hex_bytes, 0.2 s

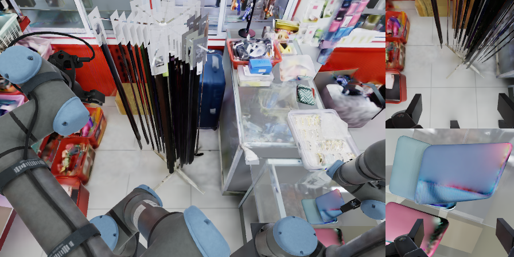R 738 1051 303, 0 100 -2, 94 0 35, 83. L -335 582 501, 1 89 45, 100 -2 1, 87. Camera 1196, 2 82 57, 100 -2 0

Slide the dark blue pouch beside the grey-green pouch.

77283C9668986F47C60B580080080080080080001A
